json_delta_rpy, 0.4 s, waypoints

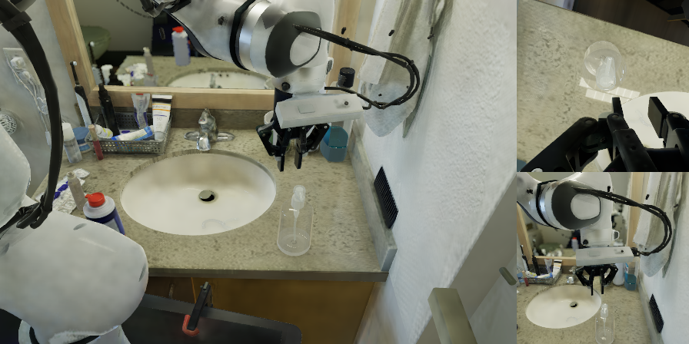R 389 -229 242, -2 1 -100, -46 89 2, 31. Camera -206 -287 714, 75 15 -64, 21 -98 1

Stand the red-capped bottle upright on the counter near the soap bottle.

{"arm": {"position": {"x": -0.5, "y": 176.1, "z": 34.9}, "rotation": {"roll": -1.6, "pitch": 2.4, "yaw": -0.5}, "grip": 1.00}}
